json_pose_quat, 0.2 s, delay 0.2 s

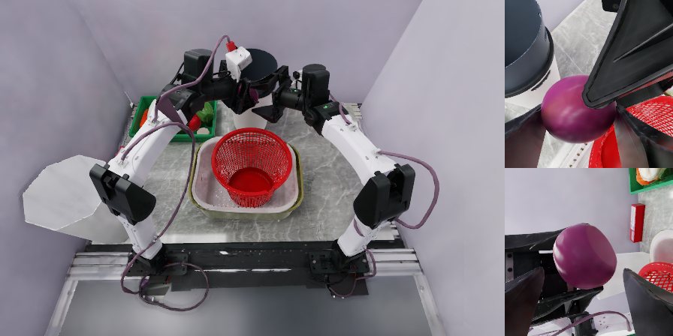R 423 -19 367, 55 81 -23, -14 -19 -97, 86. L 432 6 367, 55 -76 -34, -81 -59 1, 67. Camera -124 7 864, 51 -3 -86, -2 -100 2
{"right": {"position": [0.423, -0.019, 0.367], "rotation": [0.594, -0.749, 0.234, -0.179], "gripper": 0.086}, "left": {"position": [0.432, 0.006, 0.367], "rotation": [0.265, 0.732, -0.368, 0.509], "gripper": 0.067}}

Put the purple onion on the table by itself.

{"right": {"position": [0.433, -0.002, 0.367], "rotation": [0.598, -0.746, 0.231, -0.180], "gripper": 0.085}, "left": {"gripper": 0.027}}
